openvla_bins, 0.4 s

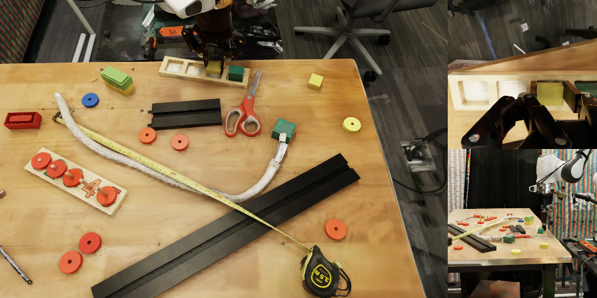R -22 -207 680, 0 46 89, 98 18 -9, 31. Camera 541, -1 -46 -89

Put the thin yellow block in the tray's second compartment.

127 128 129 128 128 128 1
